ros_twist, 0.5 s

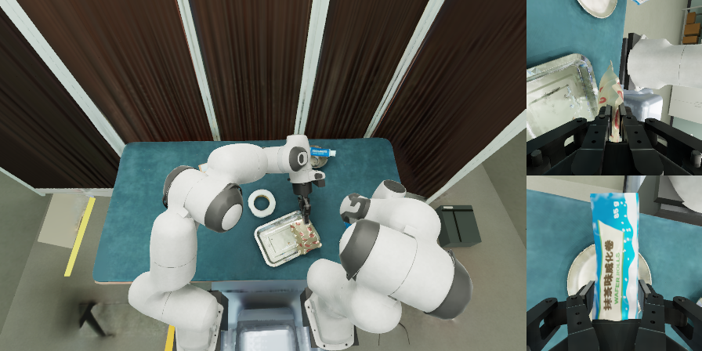R 213 -399 88, -26 10 -96, -13 98 14, 45. L 294 -180 149, -77 -9 -63, -63 -7 77, 7. Camera -91 -10 1191, 49 -1 -87, -4 -100 -1

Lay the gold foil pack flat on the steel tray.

right_twist: {linear: {x: -0.001, y: 0.001, z: -0.056}, angular: {x: 0.00, y: 0.00, z: 0.00}}
right_gripper: {position: 0.005}
left_twist: {linear: {x: 0.007, y: 0.099, z: -0.043}, angular: {x: 0.00, y: 0.00, z: -0.18}}
left_gripper: {position: 0.000}
